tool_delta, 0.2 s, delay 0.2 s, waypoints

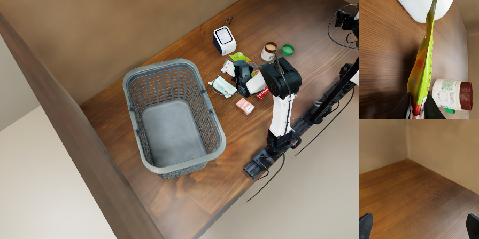R 785 946 1043, 1 18 98, 100 0 -1, 95. L 311 1131 875, 18 44 88, 37 -86 35, 12. Camera 1190, 0 89 46, 100 0 0

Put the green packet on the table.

R500500500501500500500 L500499500500500500541
